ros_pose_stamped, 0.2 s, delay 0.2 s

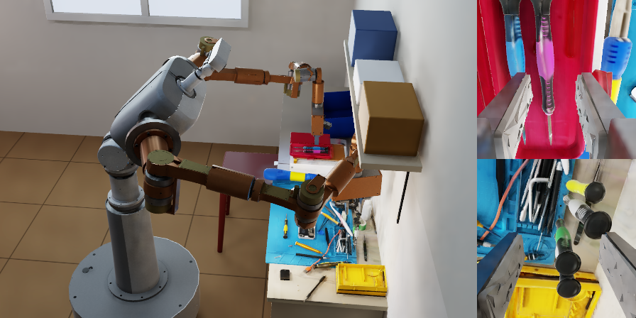R 834 -166 167, 7 5 -100, 98 19 8, 36. L 721 266 158, 6 -1 -100, -1 -100 1, 21. Base. Camera 604 -1597 1325, -8 82 -56, 99 10 0
right_pose: {position: {x: 0.8338, y: -0.1658, z: 0.1669}, orientation: {x: 0.637, y: 0.770, z: 0.043, w: 0.013}}
right_gripper: {position: 0.0362}
left_pose: {position: {x: 0.7210, y: 0.2656, z: 0.1580}, orientation: {x: 1.000, y: -0.006, z: 0.028, w: 0.003}}
left_gripper: {position: 0.0208}
base: {forward: 0.0000, left: 0.0000, turn_left: 0.000}

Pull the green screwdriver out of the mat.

right_pose: {position: {x: 0.8432, y: -0.1785, z: 0.1668}, orientation: {x: 0.639, y: 0.766, z: 0.037, w: 0.046}}
right_gripper: {position: 0.0355}
left_pose: {position: {x: 0.7212, y: 0.2656, z: 0.1581}, orientation: {x: 1.000, y: -0.006, z: 0.029, w: 0.004}}
left_gripper: {position: 0.0206}
